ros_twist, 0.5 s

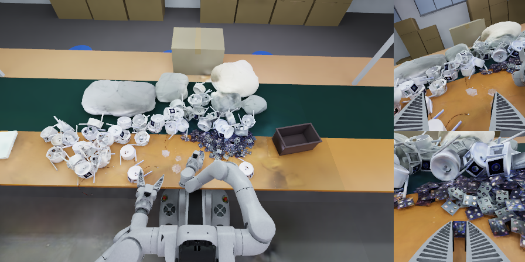R 614 -30 22, 78 -27 -56, -32 -95 1, 21. L 370 253 227, 94 -2 -35, -12 -95 -28, 118. Camera -92 16 1373, 55 -1 -83, 1 -100 2

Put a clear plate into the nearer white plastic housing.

right_twist: {linear: {x: -0.014, y: 0.019, z: 0.035}, angular: {x: 0.01, y: 0.07, z: 0.64}}
right_gripper: {position: 0.019}
left_twist: {linear: {x: 0.000, y: 0.000, z: 0.000}, angular: {x: 0.00, y: 0.00, z: 0.00}}
left_gripper: {position: 0.118}
